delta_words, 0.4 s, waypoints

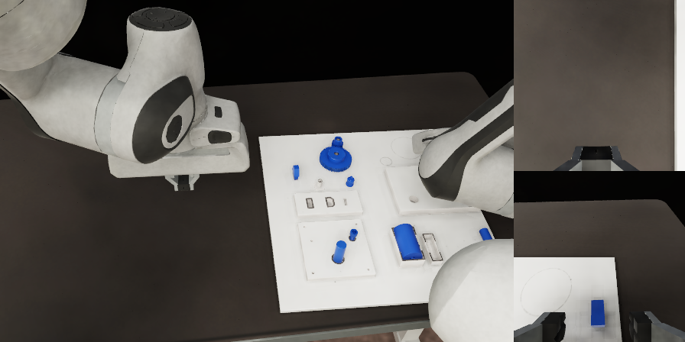R 386 651 663, -7 79 60, 100 1 10, 47. L -100 579 498, 0 100 0, 100 0 8, 0. Camera 708, 2 74 67, 100 -2 0

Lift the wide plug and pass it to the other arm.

R right 1 down 6 ccw 1 L ccw 1
